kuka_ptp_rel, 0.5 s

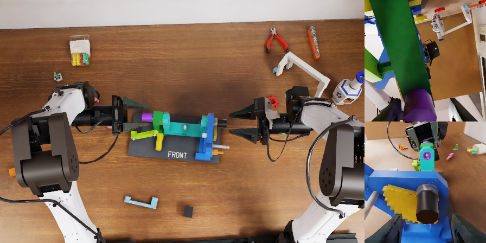R joints -7 111 60 -49 -80 -97, 322 -124 133, 11 98 -17, 99 -11 -4, 45. L joints 5 123 78 -64 80 -55, 358 117 127, 3 -99 -15, 97 -1 23, 43. Camera 33 35 906, 36 -2 -93, -4 -100 1

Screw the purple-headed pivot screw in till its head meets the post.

R: GRIP(45.5)
L: PTP_REL {A1 -0.07, A2 -0.36, A3 -0.28, A4 1.09, A5 -0.26, A6 -0.87}
L: GRIP(35.2)
